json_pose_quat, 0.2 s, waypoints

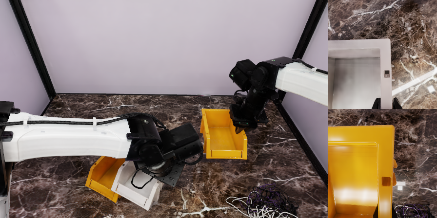R 336 -234 165, 15 7 -99, 0 -100 -7, 9. L 196 2 139, 42 -14 -90, -45 -89 -7, 10. Camera -169 10 671, 77 0 -64, 1 -100 1
{"right": {"position": [0.336, -0.234, 0.165], "rotation": [0.036, -0.996, 0.003, -0.076], "gripper": 0.009}, "left": {"position": [0.196, 0.002, 0.139], "rotation": [0.018, 0.945, -0.233, 0.227], "gripper": 0.010}}

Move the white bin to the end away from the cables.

{"right": {"rotation": [0.036, -0.996, 0.003, -0.077], "gripper": 0.000}, "left": {"position": [0.196, 0.003, 0.167], "rotation": [0.032, 0.942, -0.225, 0.248], "gripper": 0.000}}
